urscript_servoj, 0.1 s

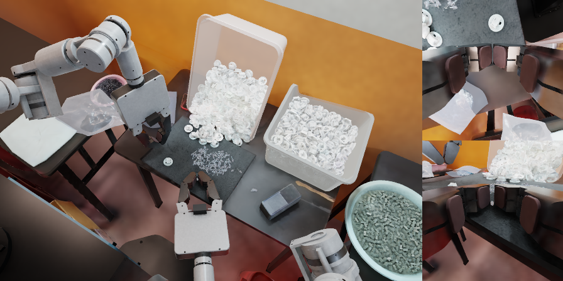R joints -50 85 -50 -90 129 -89 -57, 427 -3 28, 81 55 -21, 55 -83 -4, 17. L joints -140 -83 149 -104 -56 112 33, 451 172 62, -3 -11 -99, -93 38 -1, 13. Camera 75 -252 932, 47 26 -85, 49 -87 0
servoj([-0.8685, 1.4862, -0.8644, -1.5683, 2.2522, -1.5462, -0.9924]) # right
rq_move(213) # right
servoj([-2.4451, -1.4450, 2.6024, -1.8092, -0.9822, 1.9561, 0.5783]) # left
rq_move(223) # left

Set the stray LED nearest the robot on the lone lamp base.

servoj([-0.8658, 1.4834, -0.8654, -1.5737, 2.2525, -1.5472, -0.9956]) # right
rq_move(214) # right
rq_move(224) # left
